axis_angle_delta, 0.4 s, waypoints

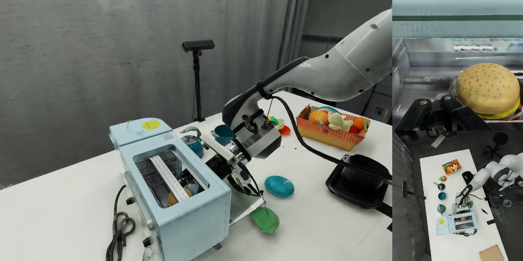R 666 348 91, 7 94 -34, 100 -8 0, 67. Camera 287 555 571, 70 -50 -51, -59 -81 -2

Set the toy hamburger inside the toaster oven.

position: 0.0 0.0 0.0; rotation: -0.20 0.49 0.85 0.8; gripper: 8.9
